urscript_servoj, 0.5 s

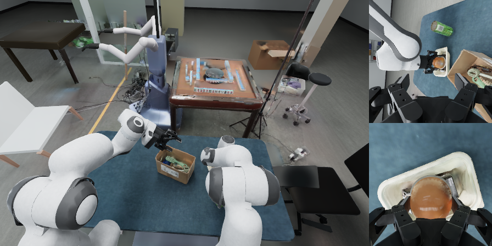R joints 6 21 -9 -128 7 149 41, 545 -286 67, 0 0 -100, -100 8 0, 70. L joints 73 6 -83 -121 -54 114 144, 514 -1 346, -8 -80 -59, -18 59 -78, 78. Camera -46 -66 1125, 69 2 -73, 6 -100 3
servoj([0.1049, 0.3687, -0.1622, -2.2339, 0.1234, 2.5953, 0.7146]) # right
rq_move(45) # right
servoj([1.2783, 0.1105, -1.4447, -2.1132, -0.9341, 1.9863, 2.5161]) # left
rq_move(21) # left

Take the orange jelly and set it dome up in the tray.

servoj([0.1152, 0.2673, -0.1758, -2.2334, 0.0846, 2.4967, 0.7422]) # right
rq_move(0) # right
rq_move(20) # left
